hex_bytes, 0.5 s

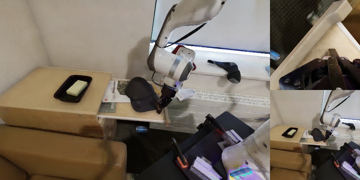R 165 549 471, -24 95 -22, -74 -32 -59, 2. Camera 525, 4 65 76, 100 -6 0

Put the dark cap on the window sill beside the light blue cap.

804800800800800800FB0
